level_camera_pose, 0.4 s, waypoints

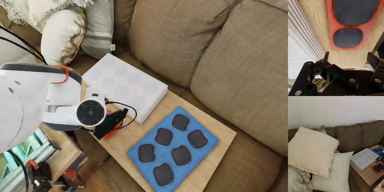R -307 626 304, -37 83 42, -74 1 -67, 87. Camera 880, -9 86 50, 99 11 0
R423657326463583542426501433087

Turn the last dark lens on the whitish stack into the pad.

R422645326487598514427500432088
